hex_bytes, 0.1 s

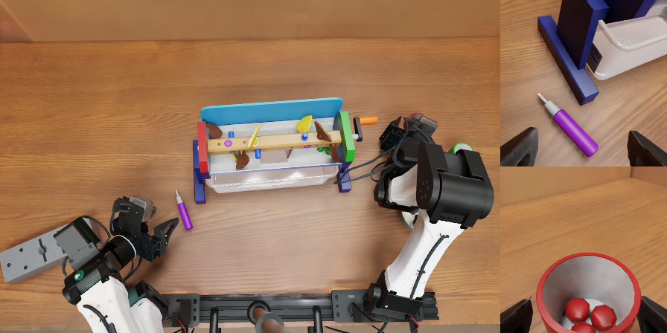R 433 867 419, 48 27 84, 87 1 -50, 73. L -190 794 162, 49 56 67, 87 -24 -44, 59. Camera 917, 1 94 33, 100 -1 0

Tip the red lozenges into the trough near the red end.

80080080080080080041580080080080080080060D
